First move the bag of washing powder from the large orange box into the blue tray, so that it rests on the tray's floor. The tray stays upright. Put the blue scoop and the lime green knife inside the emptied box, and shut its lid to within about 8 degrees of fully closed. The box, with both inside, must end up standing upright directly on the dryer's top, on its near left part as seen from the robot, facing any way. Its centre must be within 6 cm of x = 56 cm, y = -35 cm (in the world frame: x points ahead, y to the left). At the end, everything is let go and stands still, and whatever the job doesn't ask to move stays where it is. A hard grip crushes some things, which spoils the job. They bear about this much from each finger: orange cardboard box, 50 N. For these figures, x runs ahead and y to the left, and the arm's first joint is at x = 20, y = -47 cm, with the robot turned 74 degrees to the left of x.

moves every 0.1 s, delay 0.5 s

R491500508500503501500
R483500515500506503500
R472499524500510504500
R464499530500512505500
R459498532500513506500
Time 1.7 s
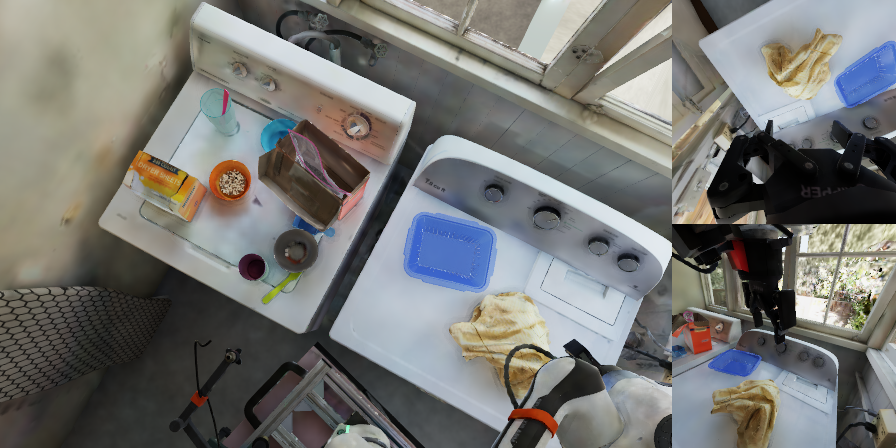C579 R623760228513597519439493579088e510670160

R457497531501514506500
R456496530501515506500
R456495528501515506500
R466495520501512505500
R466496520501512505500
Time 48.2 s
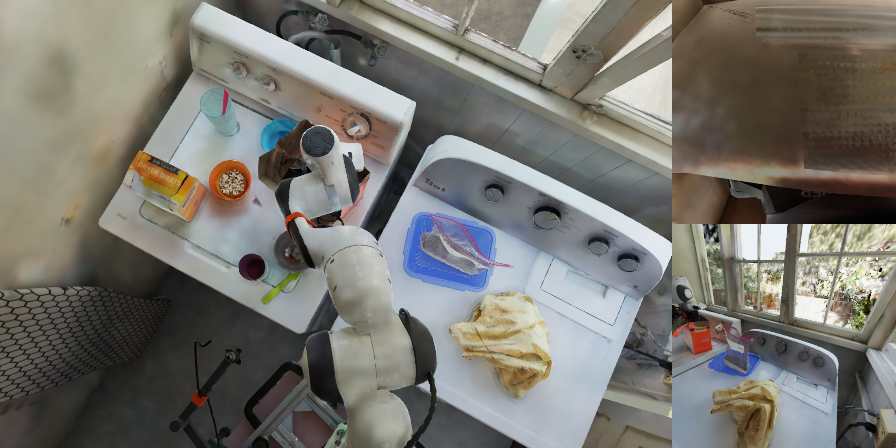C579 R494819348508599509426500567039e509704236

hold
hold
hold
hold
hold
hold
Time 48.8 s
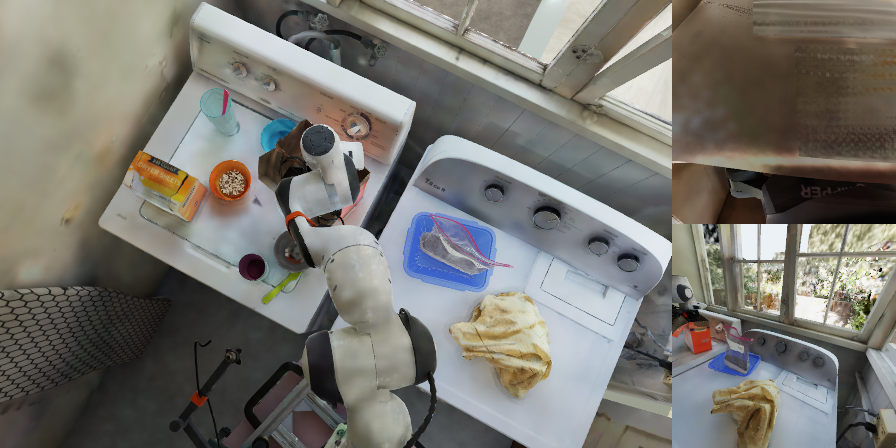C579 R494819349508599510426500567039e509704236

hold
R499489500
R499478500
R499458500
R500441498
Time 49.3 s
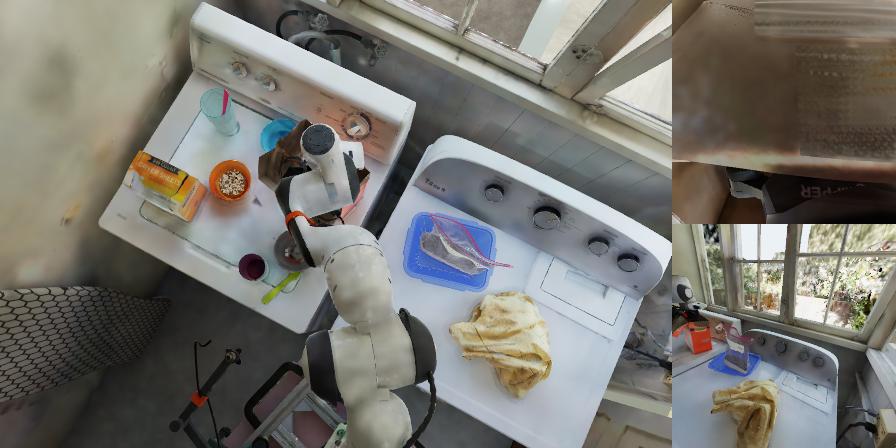C579 R494819349509599509426501567039e509704236

R501426496
R501418494
R500418492
R499421489
R493443476499500504500
R489464463498500505500
R487483459498500505500
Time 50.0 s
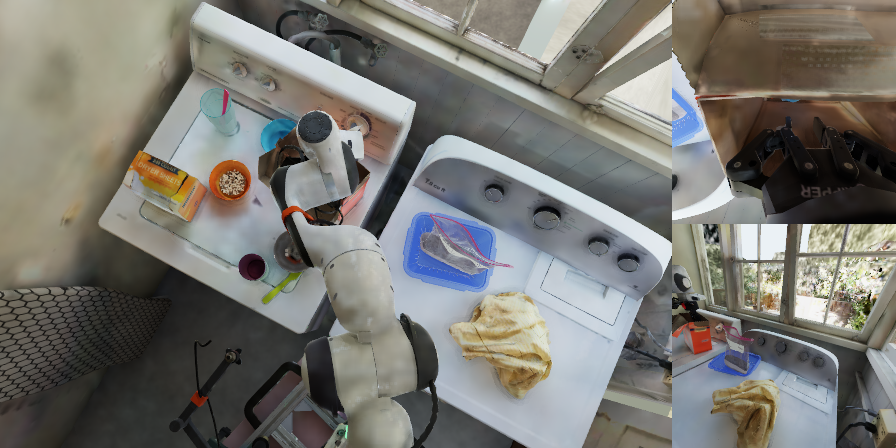C579 R494804351510599509426501568039e509700233

R487498450497501505500
R487505445497502505500
R486508441498504505500
R490506454500503505500
R489505453501504505500
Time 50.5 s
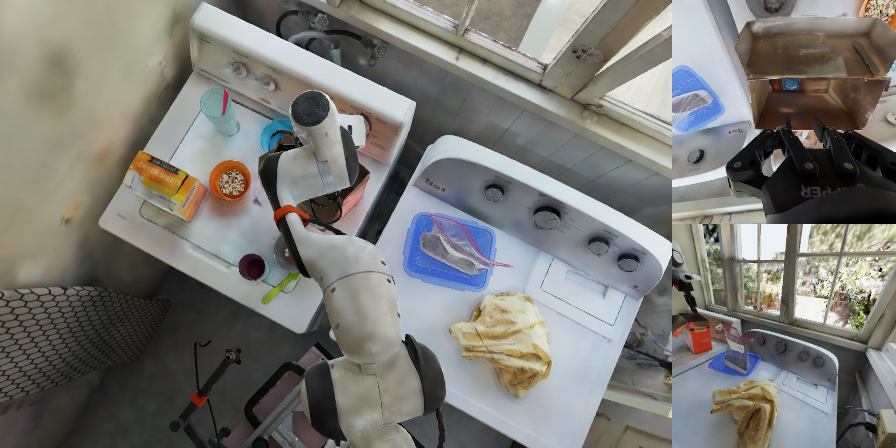C579 R494780348510599510427501568039e510692226

R489505451501504505500
R488507446501505505500
R491504456501504505500
R491504454501504505500
R490504452501505505500
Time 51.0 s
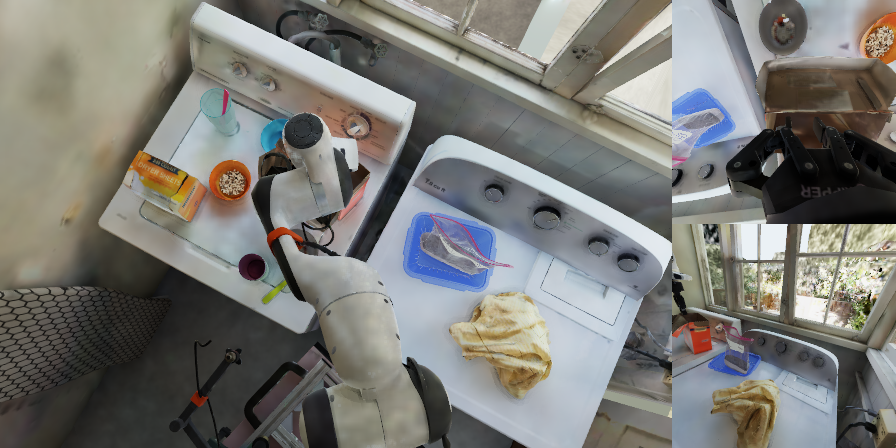C579 R488781333507600504427502568039e510684216

R488506447501505505500
R491505457502504504500
R491505455502505504500
R490505453502505505500
R488506448501506505500
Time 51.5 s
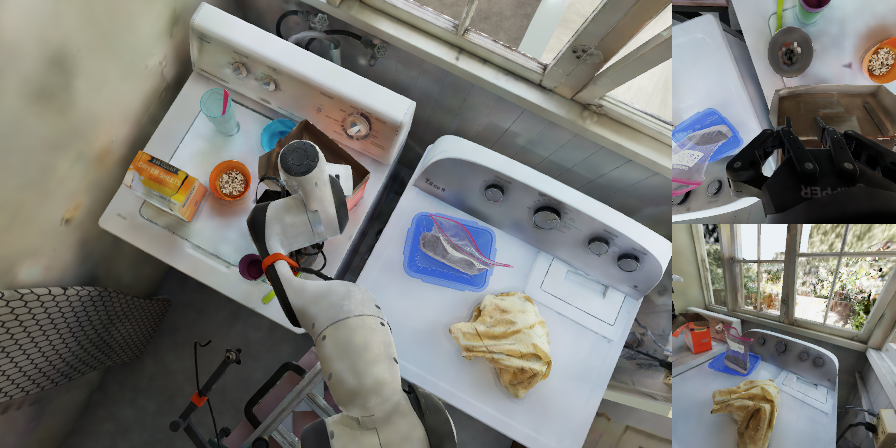C579 R485783320505600502429502570039e510679208

R492504458502505504500
R491505457502505504500
R490507456502505505500
R487509450501506505500
R490507460502505504500
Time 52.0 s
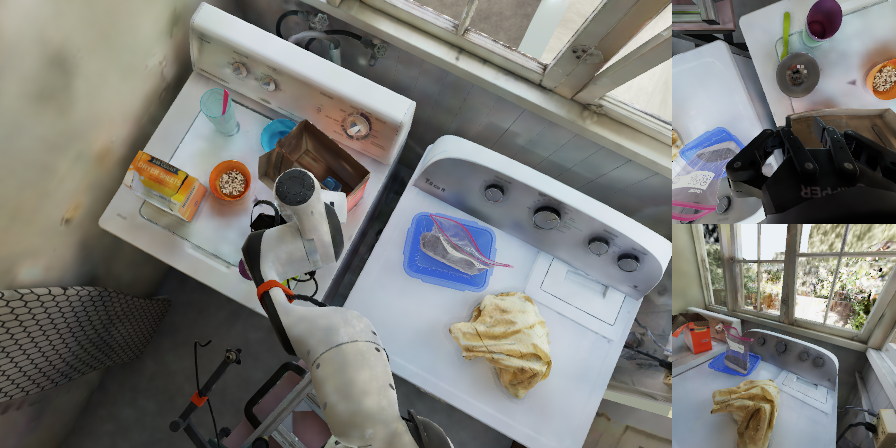C579 R480786305502600500431501572039e509675198

R489511461502505504495
R488516461502506505495
R486522458501507506500
R490517467501506505500
R491523471501507505500
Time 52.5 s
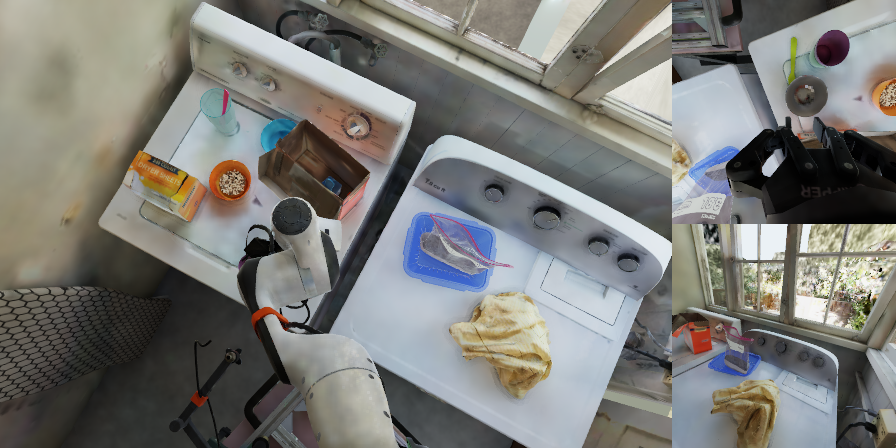C579 R475790291499600498433501574039e509672190

R490527476501507505500
R487535476500508506500
R490528481501507505500
R489533487500507505500
R489538493500507505500
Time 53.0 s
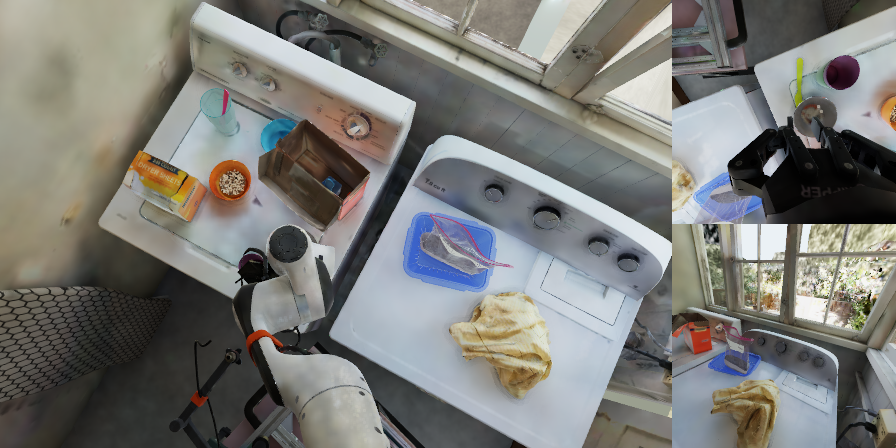C579 R470796279495600496436500576034e508671185

R487544495499508505500
R490537497500507504500
R490536499499507504500
R491531502500506504500
R492528503500506504500
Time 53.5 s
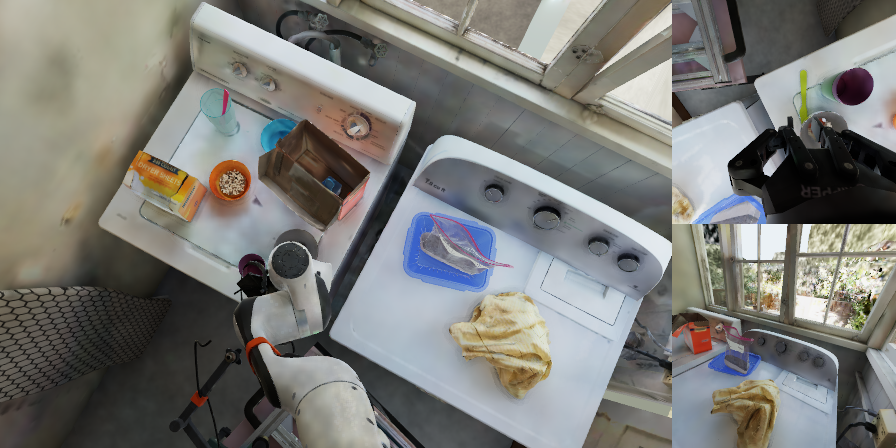C579 R467806273490599495439498579034e507672187

R492524505500506504500
R493521505501505503500
R494515505501504503500
R495512505501504503500
R495510504501504503500
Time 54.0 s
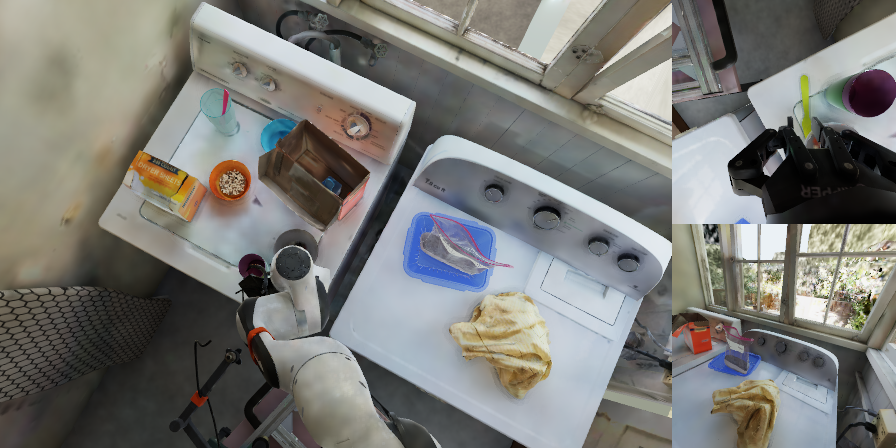C579 R464819272487599493443499582034e506675197

R496509504501504502500
R497510504501504502500
R497511504501504502500
R498510504502504502500
R498507503502504502500
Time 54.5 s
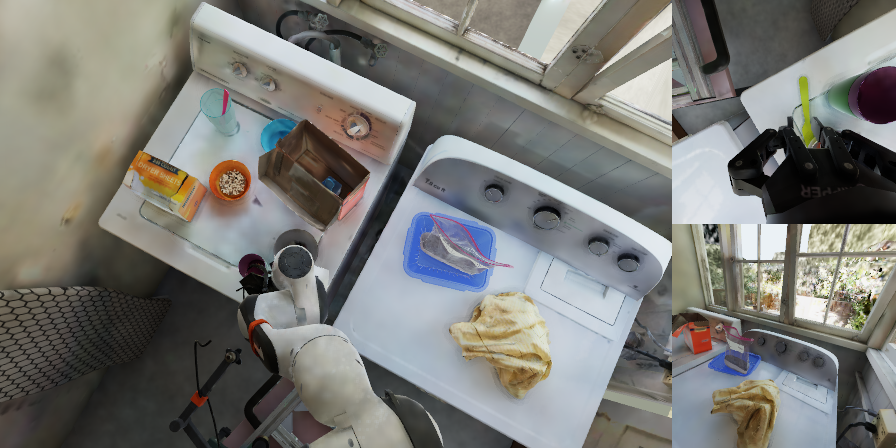C579 R462826272485598492445499583034e505678204

R499504503502503502500
R499501502502503502500
R500500503502503502500
R500500502502503501500
hold
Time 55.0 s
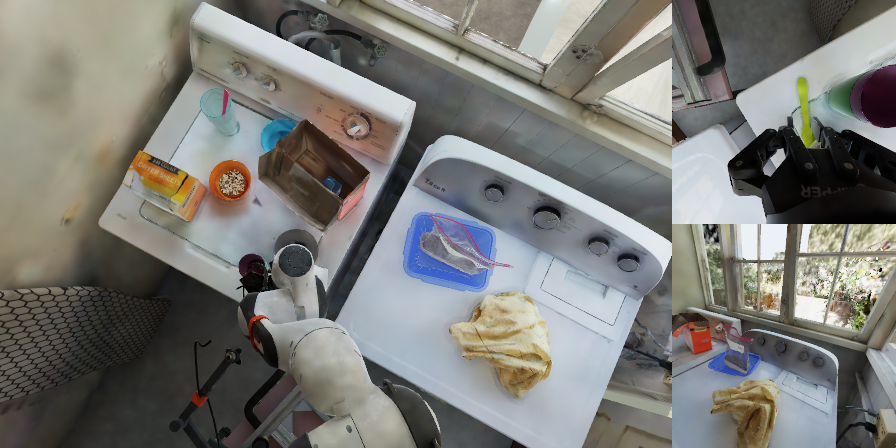C579 R461829273484598491446499584034e505679207

R502501499
R502501498
R502501497
R502500498
hold
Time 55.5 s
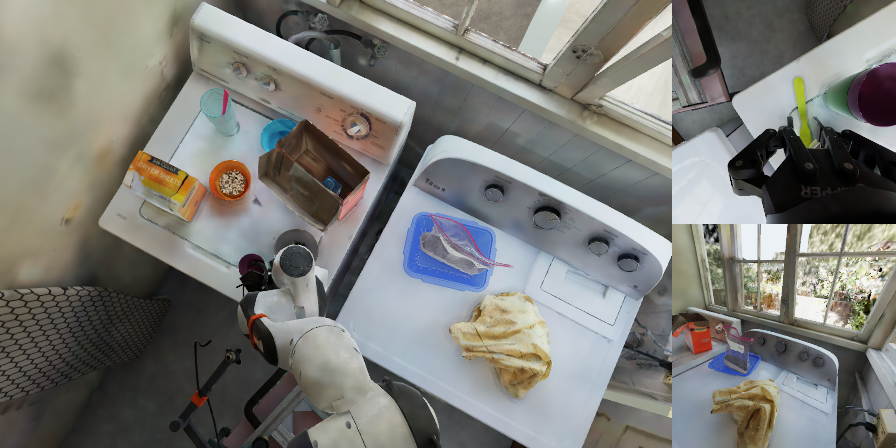C579 R460830274482598493448497585034e505680208

hold
hold
hold
R498508500
R496517499500498500500
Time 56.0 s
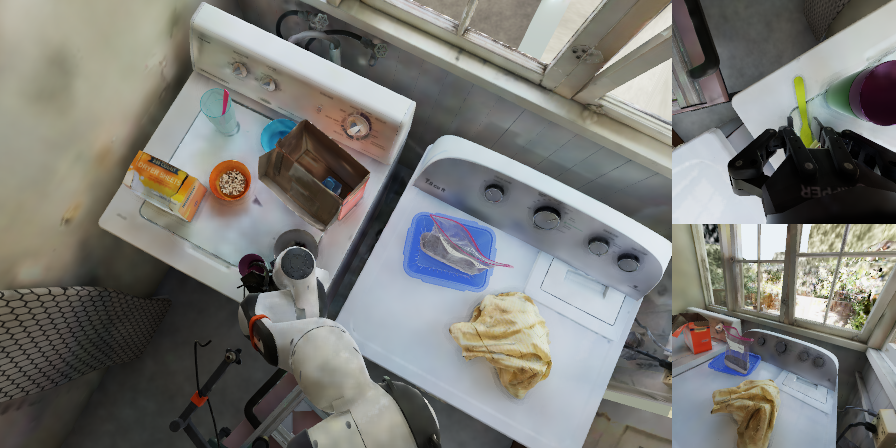C579 R460830273482598493449497586034e505680208

R496518499
R495523501
R495524504
R494523506
R495518507
R495515509
R495513510
R495513510
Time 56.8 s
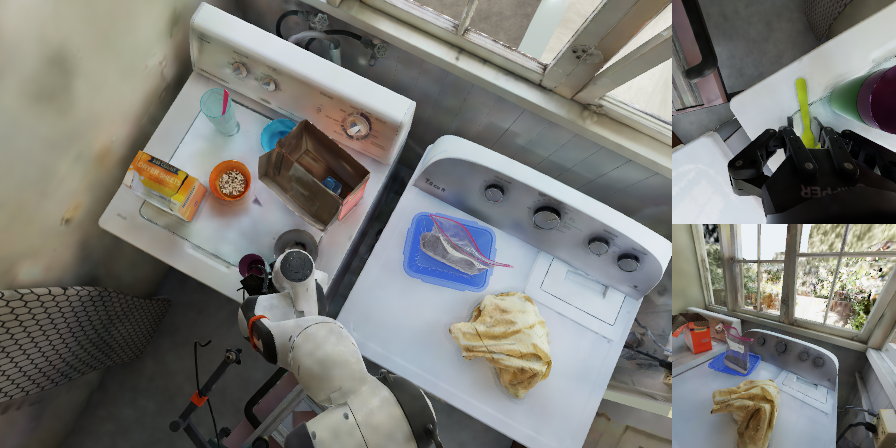C579 R459834272482598493448496585034e504681211

R496512510
R497512508
R497512507
R498512506
R498511505
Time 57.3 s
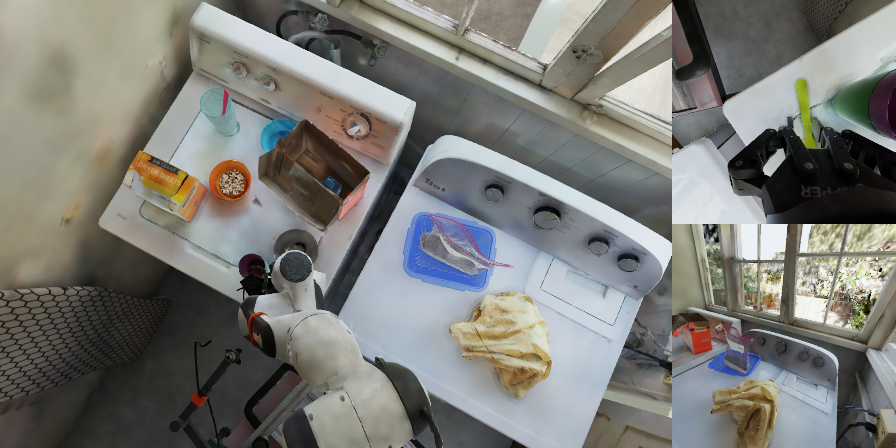C579 R458839273482598493448496585034e503684215

R498509505
R498507506
R498506506
R499505506
R499505505
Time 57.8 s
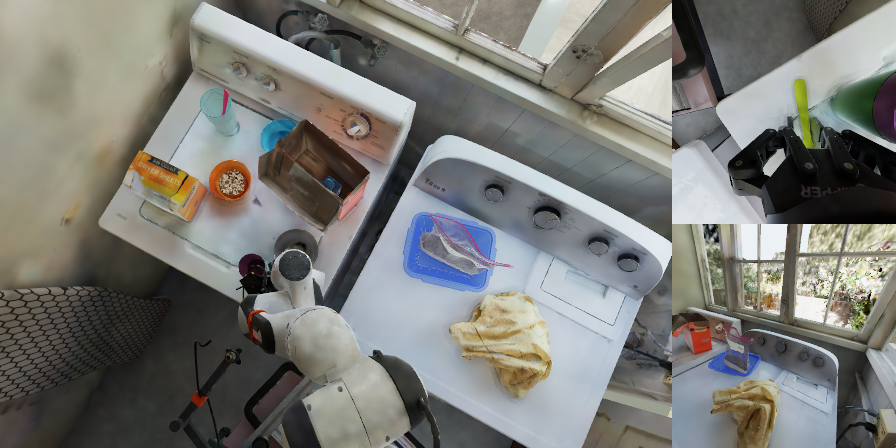C579 R457841274481598493448496585034e502686217

R499504503
R499502501
R499502499
R500502498
R500502498
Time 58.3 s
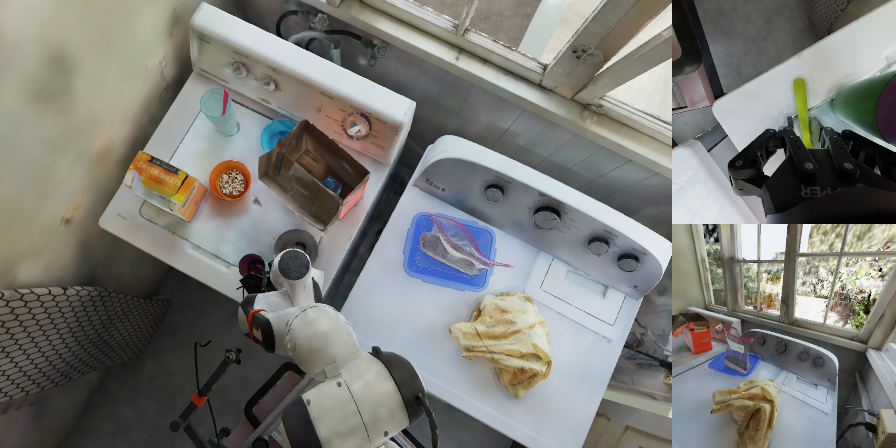C579 R457843274482598493447496584034e502687218

R500502498
R500502498
R500502498
R500502498
R500502498
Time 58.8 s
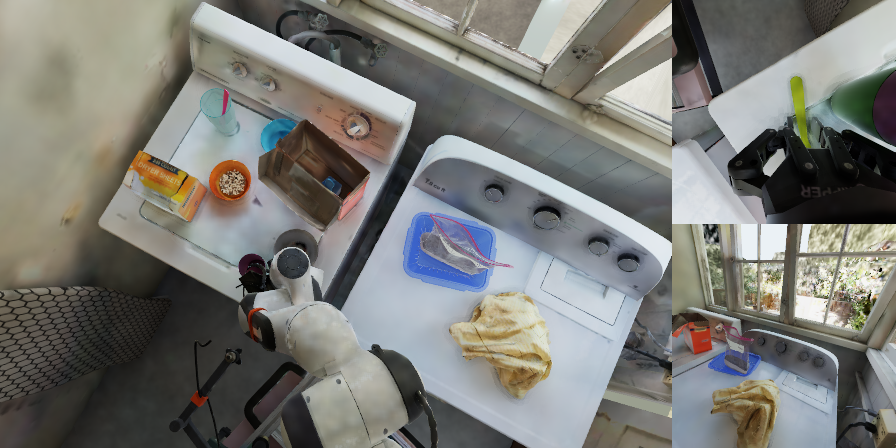C579 R457843275482598494447496585034e502688219

R500502498
R500501498
R500500498
R500500498499500500466
R500500498499500500466
R500501499500500500469
R500498499500500500479
R500498499500500500488
R500498499500500500489
R500498499500500500489
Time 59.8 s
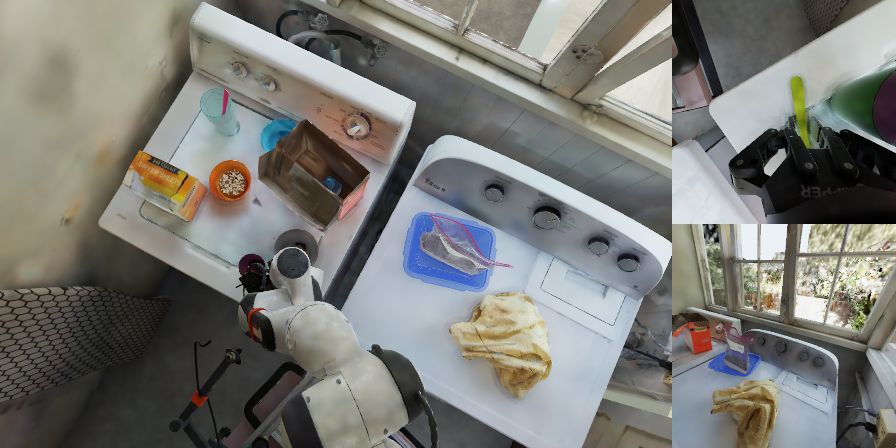C579 R457843275482598493447496585026e502687219

R500498499500500500489
R500498499
R500498499
R500498499
R500498499
R503493495
R505488492
R510485486500502500490
R514482481500504500490
R518482478500507500490
R519483480501509501490
R518485483502510501490
R515487488503508501490
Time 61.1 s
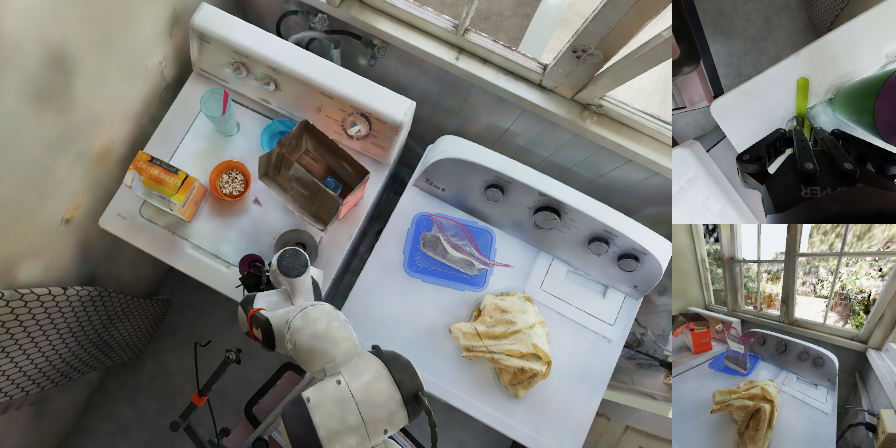C579 R457843275483598493447497585011e502687219

R513489491503507501490
R511491493503506501490
R509492495503505501490
R509495496503504501490
R508496497503503501490
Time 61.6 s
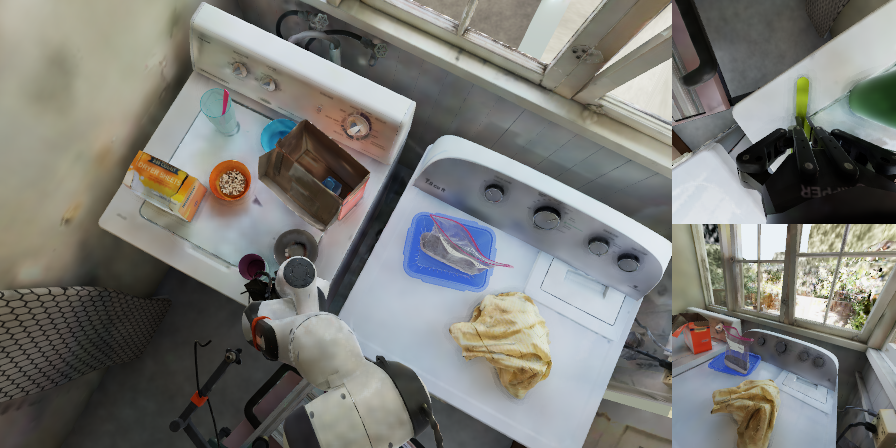C579 R461841268483598492453499588011e504684215

R507496498503503501490
R506495500502502501490
R504494501502502501490
R503494502502502501523
R503494502502502501523
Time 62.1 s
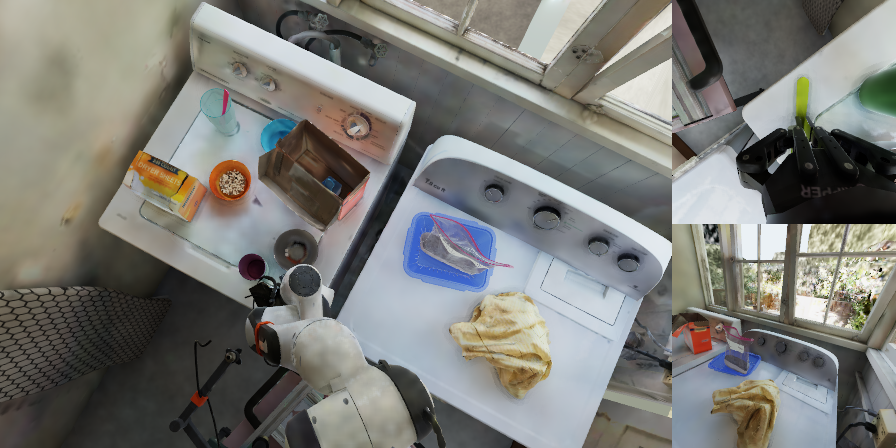C579 R464842265482598493457499590011e504683214

R503494502502502501522
R503494502502501501513
R503494501
R503495500
R502496500
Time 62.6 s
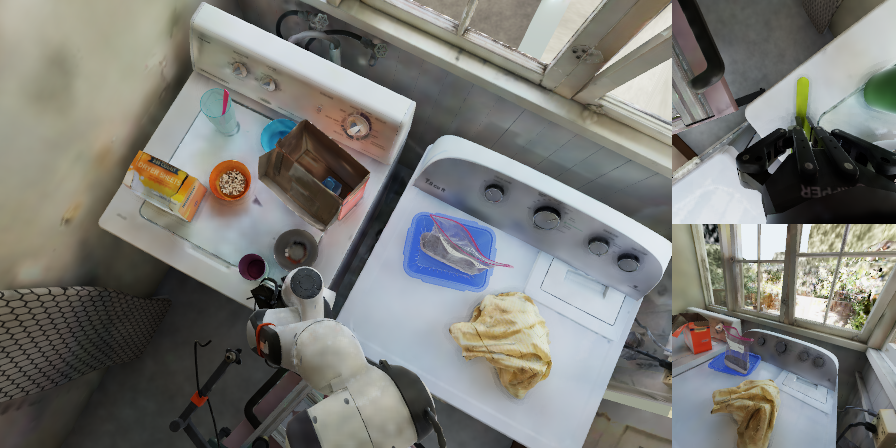C579 R464842264482598493458499591016e505683214

R501498499
hold
hold
hold
hold
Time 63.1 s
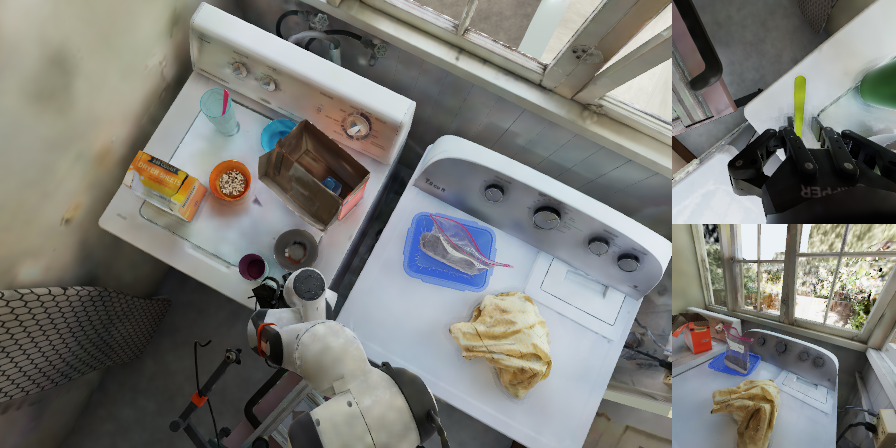C579 R465841265481598495460497592034e505683213

hold
hold
hold
hold
hold
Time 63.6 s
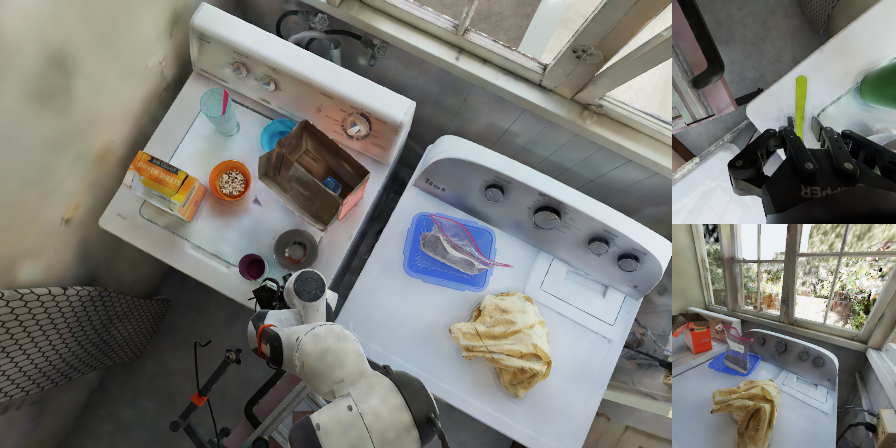C579 R465841264482598495459497591034e506682212

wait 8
R500492499499500502500
R501482498498500504500
R508475498496500509500
R516470499493499513500
R526470502491499517506
R532474505490499520506
R531479508489499522506
R527483510488499523500
R521487513489499523500
R515492514490499521500
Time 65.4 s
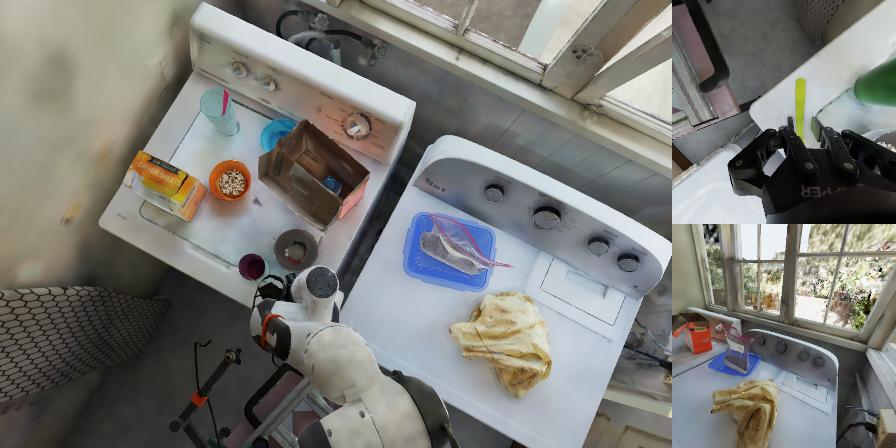C579 R467837264473596491460497592035e510681210

R510497514491499518500
R506499512492499515500
R504500510492499513500
R504499508493498511500
R506498507494498510500
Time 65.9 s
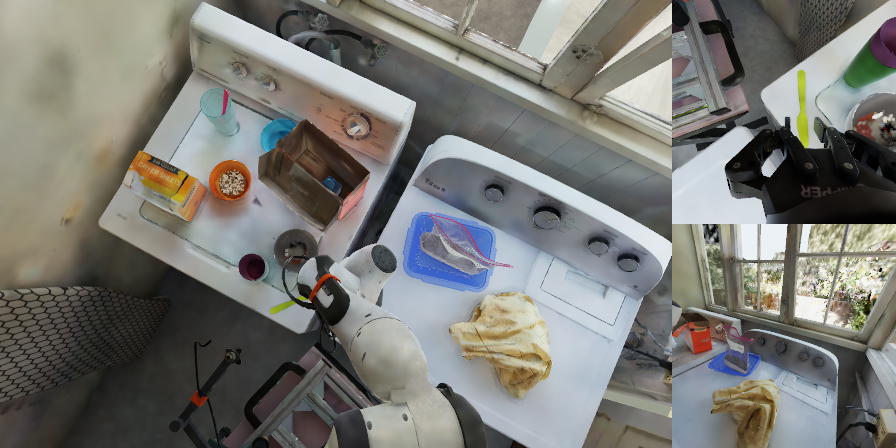C579 R479830267449584480461498592041e521681210

R506498504495498507500
R508498503495498506500
R509498502494498506500
R508498501495497505500
R507499499496497503500
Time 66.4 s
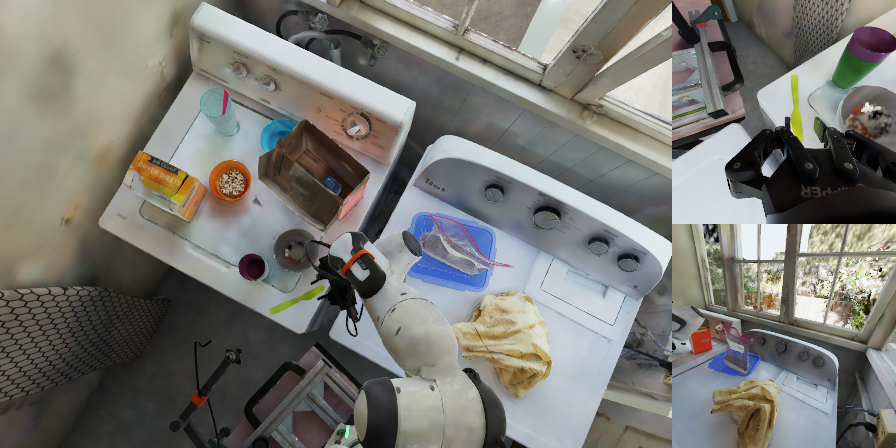C579 R482830271436572475461498592041e530686216

R506500497497497502500
R505499495497497501500
R505498495497497500500
R505498495497497500500
R505498497498498499500
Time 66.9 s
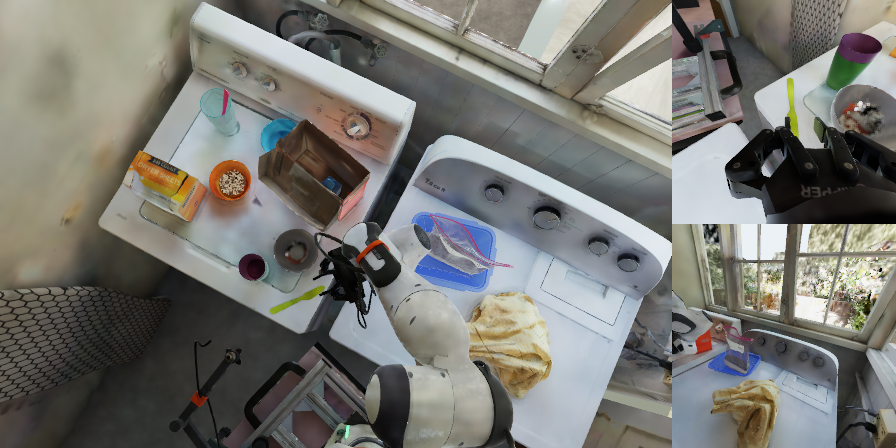C579 R483829274430566473462498592041e533690219

R503499498
R501500499
R500500499
hold
hold
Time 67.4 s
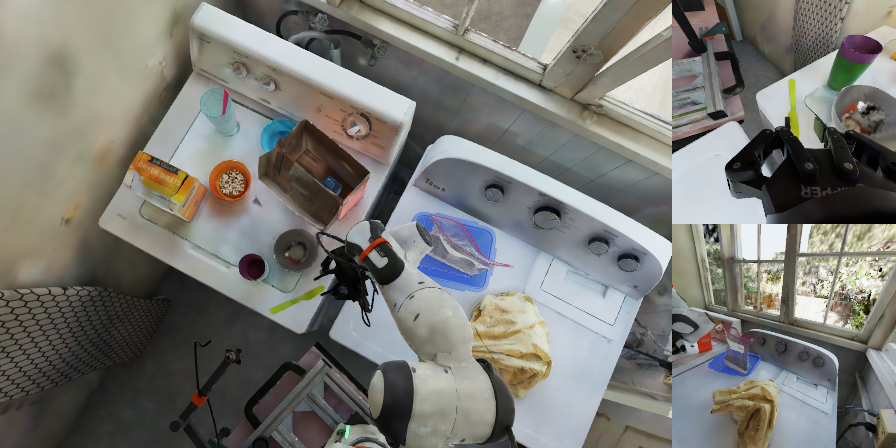C579 R484829273429564470460498592041e535691220

hold
R494508498
R489516496
R489516496
R488521497
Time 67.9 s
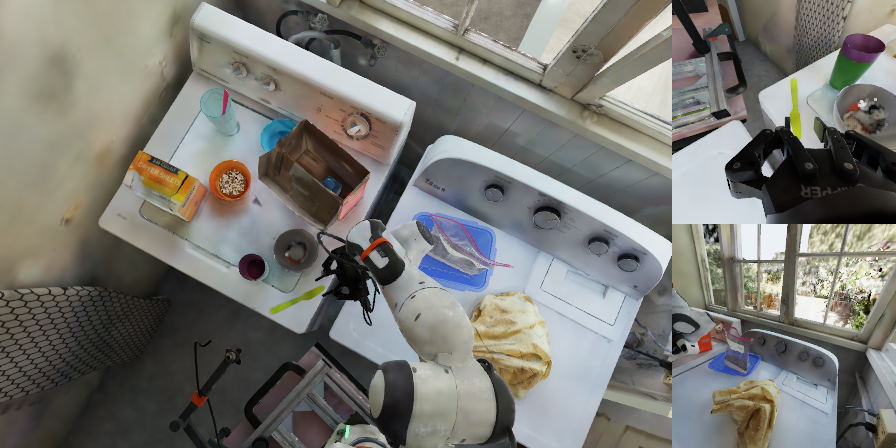C579 R485829273430564469459500591041e535691221

R489522498
R490521500
R492517501
R494515502
R495514503
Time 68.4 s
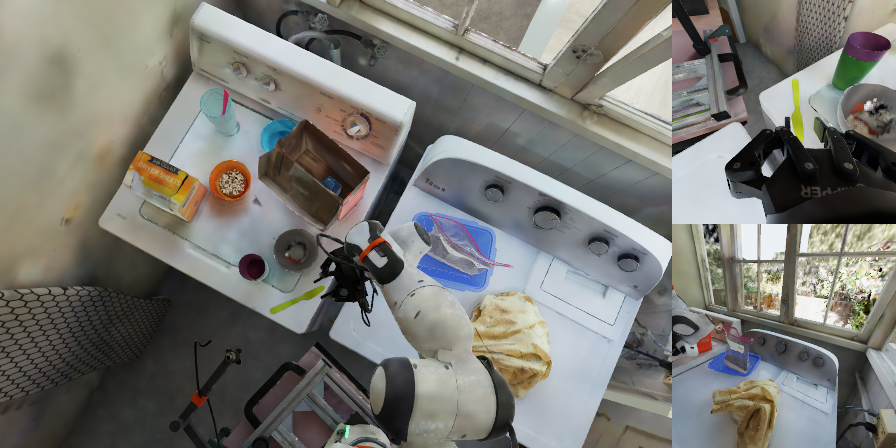C579 R483831272430563468459501591041e535693222

R496514504503500500500
R496513504503499500500
R497512504503499500500
R498512504504499499500
R498512504504499499500
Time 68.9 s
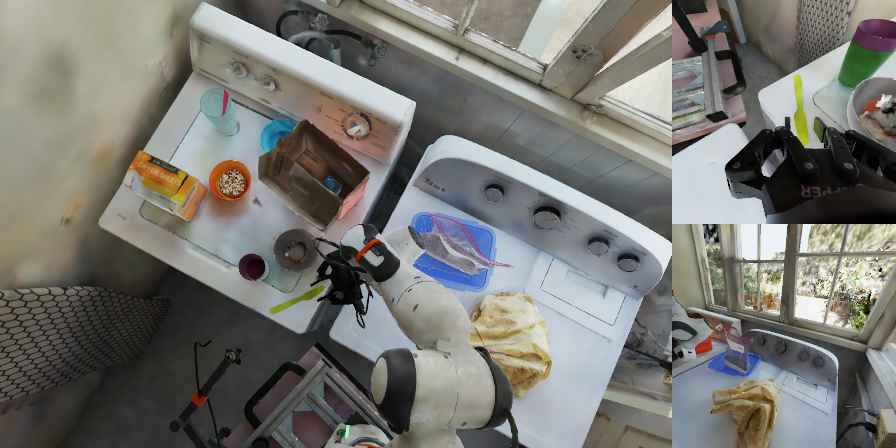C579 R481837270430563467460502591041e536696225

R499512503504499499500
R499510503504499499500
R499508503504499499500
R499507502503499499500
R499506502503499499500
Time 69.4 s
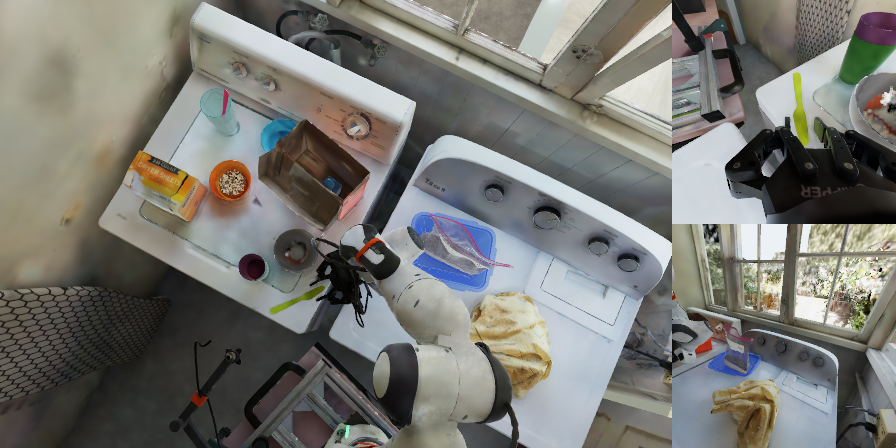C579 R480839270429563467460503592041e537698227

R499505502503499499500
R499505502503499499500
R500503501
hold
hold
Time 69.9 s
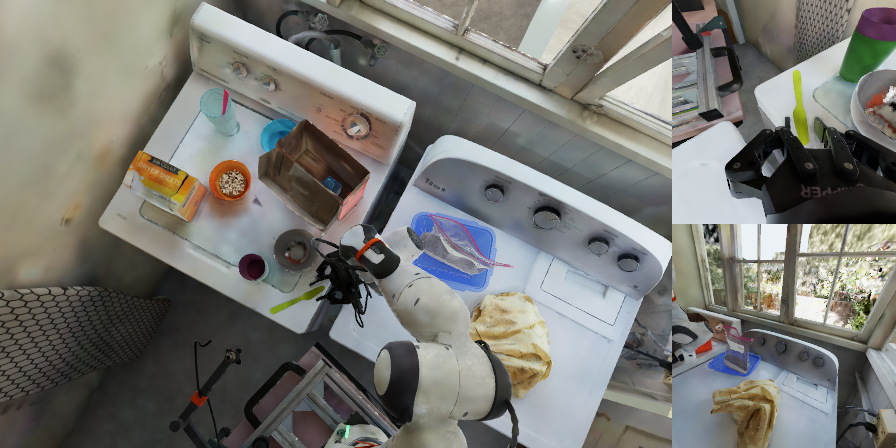C579 R480841271429563468460502592041e537699227

hold
hold
hold
hold
hold
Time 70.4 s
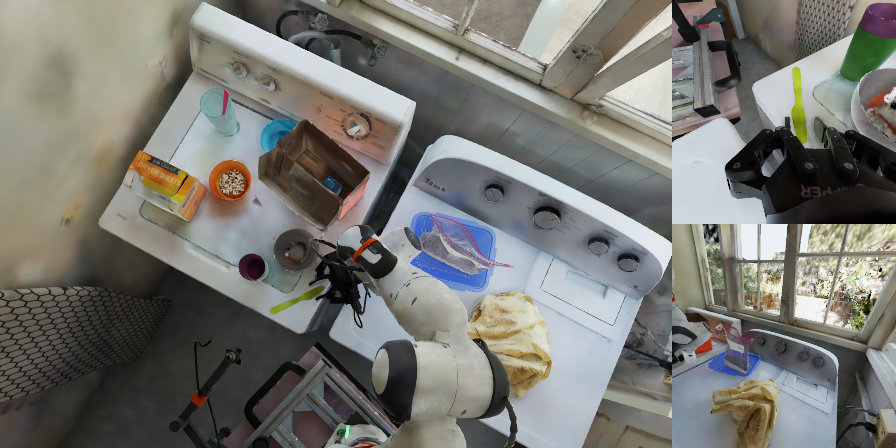C579 R480842271430564468459500591041e537699228

R499498499
R499497499
R499497499500500500460
R499498499500500500460
R499498499500500500462
R499498499500500500471
R500498499500500500481
R500498499500500500483
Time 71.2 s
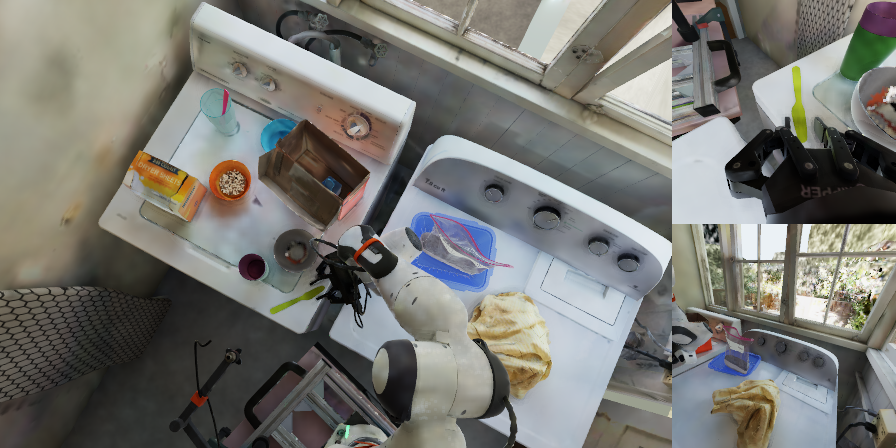C579 R480842271430564469459500591040e537699228

R500498499500500500483
R500498499500500500483
R500498499
R500498500
R500498500
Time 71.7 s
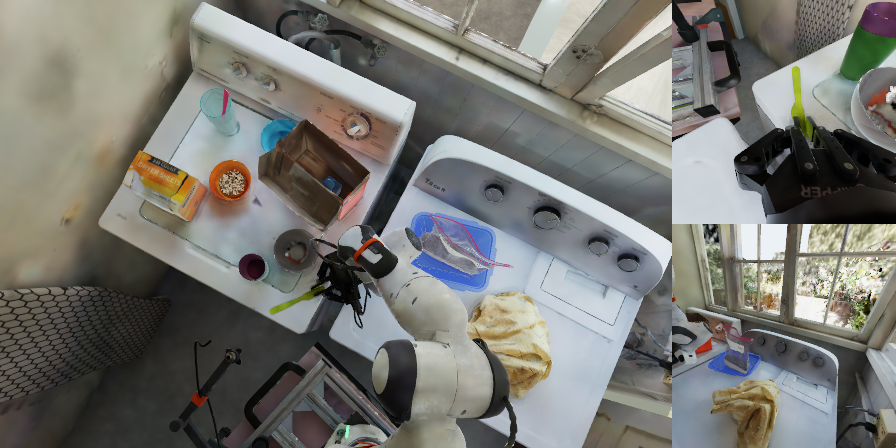C579 R480842271430564469459500591017e536699228

R500498500
R500490500
R500481500
R500467500
R500454499
R501439498
R502428497
R504421497499501498490
R505419498500501497490
R506420504503500493490
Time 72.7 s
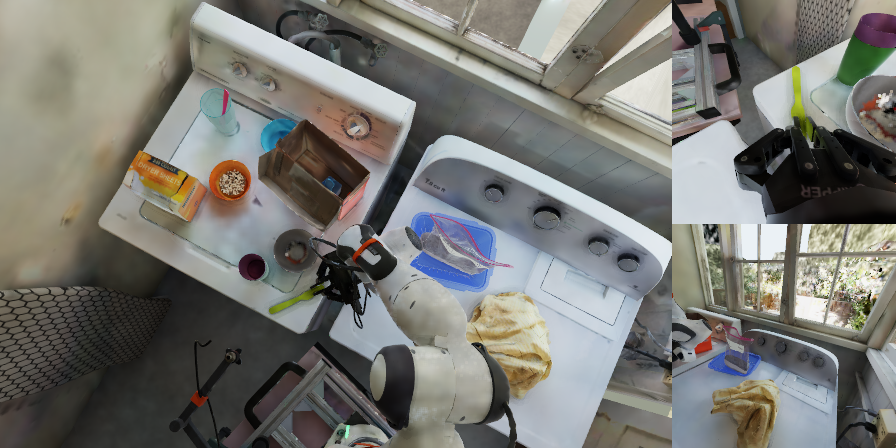C579 R480839272430565469459499591017e536697226

R506422509506499490490
R507425517510498486490
R508427523513496483490
R509433533515495481490
R511437541515495480490
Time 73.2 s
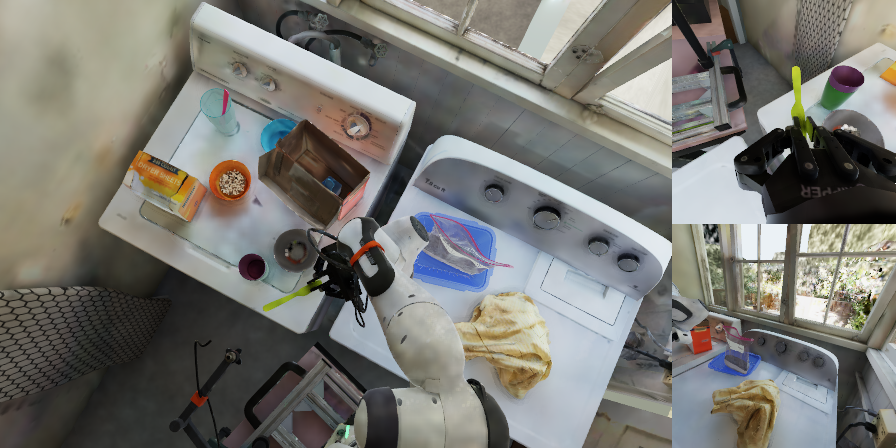C579 R479813273430565470458497591017e528683211

R511451545513495482490
R511463548511496484490
R511474550510497486490
R510487540506498491490
R509490543506499492490
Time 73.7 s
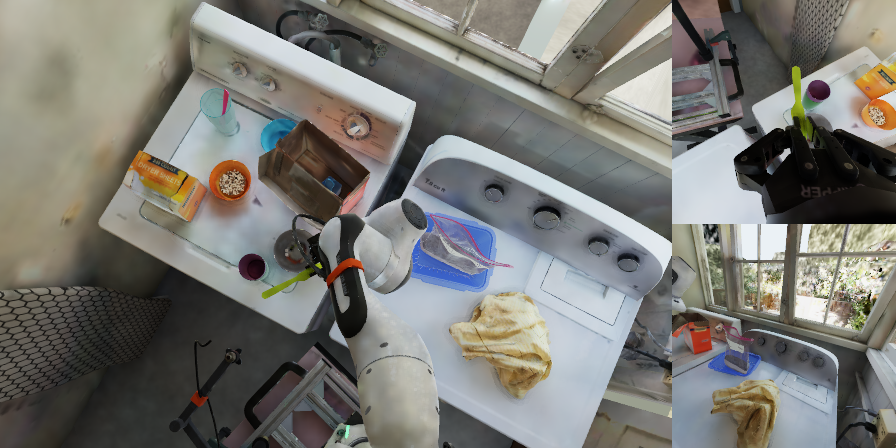C579 R480786282443580480453489587017e516673192

R509492548507499491490
R509490556508498490490
R506493546506499492490
R505491548506499493490
R507490552507499492490
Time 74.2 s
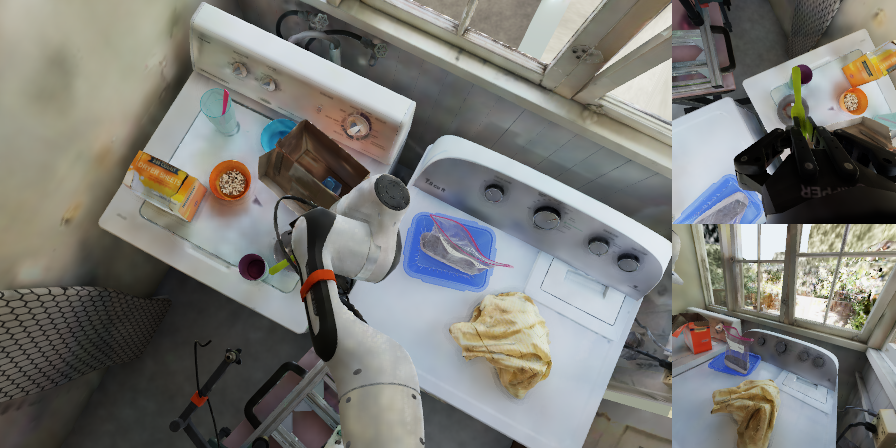C579 R482771294459591490445484582017e512671187

R509488558508498490490
R506492548506499493490
R506492550507499493490
R507491553508499492490
R509489559509499491490
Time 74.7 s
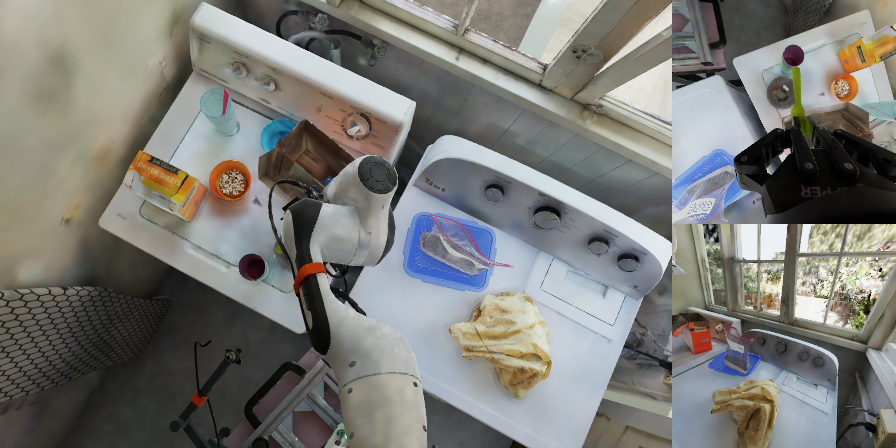C579 R484767305468595498441482579017e513672191

R506492549507500493490
R507492550507500493490
R509492553508499492490
R510490559509499491490
R509494550507500494490
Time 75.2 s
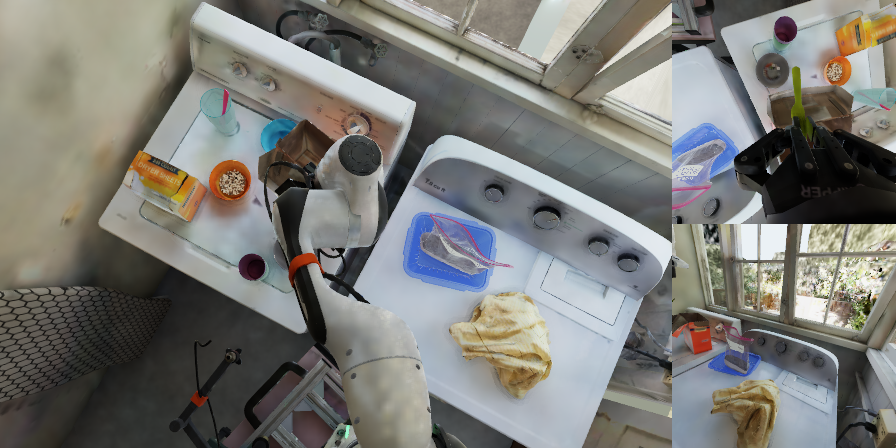C579 R486762319478597507436481575017e515674197

R509495548506500494490
R510497545506501494490
R510497544506501494490
R509498541506501495490
R509500537505501496490
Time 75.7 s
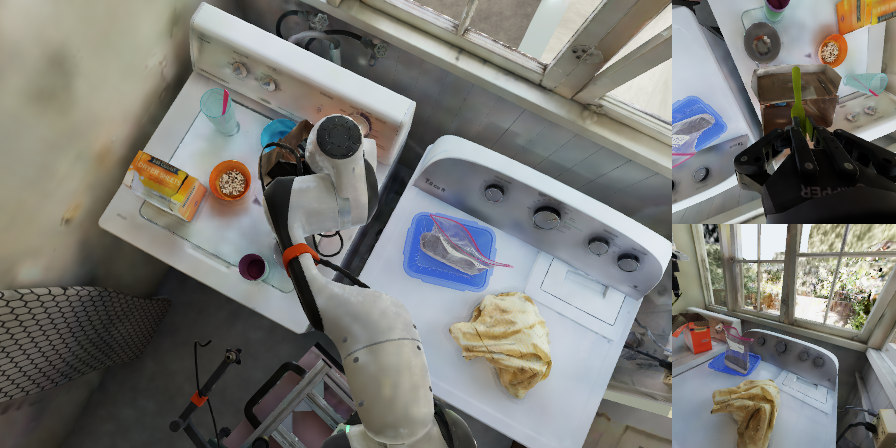C579 R487755333489598517431480569017e516677204

R509502531504502497490
R510503528503502497490
R509504527503502497490
R509504526503502497490
R509504526503502497490
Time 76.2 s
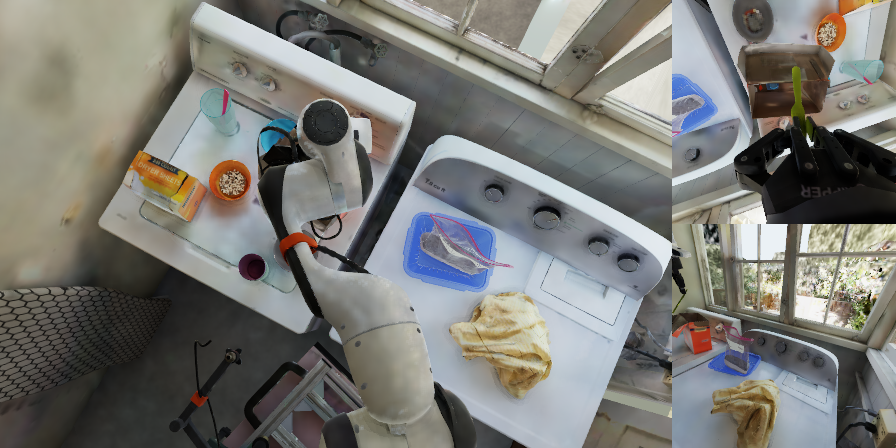C579 R488751343495597524428480566017e517680210

R509504526503502497490
R510505525502502498490
R509506522502502498490
R509507519501502499490
R509508517
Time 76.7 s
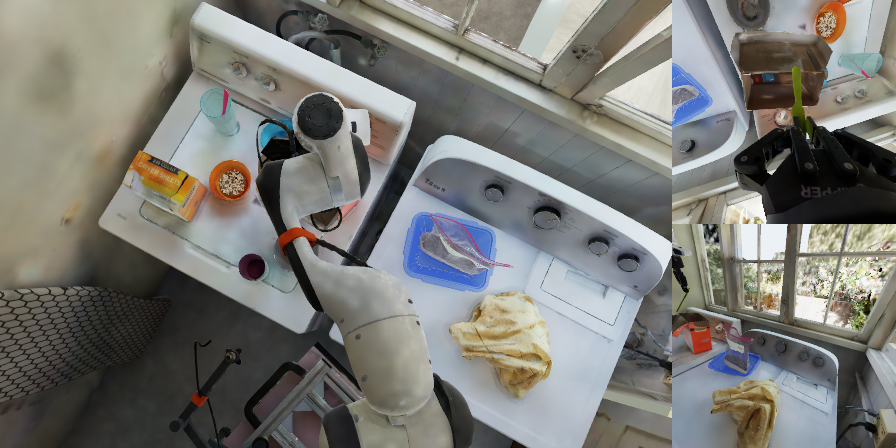C579 R488750348498596527426480565017e517682212

R509508516
R509508515
R508508514
R505506510
R502503506
